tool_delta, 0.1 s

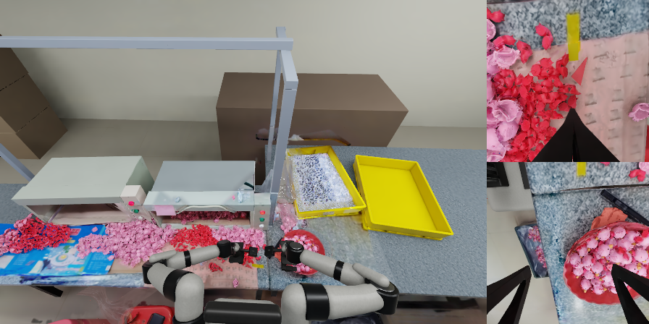R 198 1088 398, 1 100 -2, 7 2 100, 89. L -21 1197 444, 26 96 -4, -12 -1 -99, 0. Camera 1255, -1 72 70, 100 1 0

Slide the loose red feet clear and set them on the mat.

L499498503500500500500
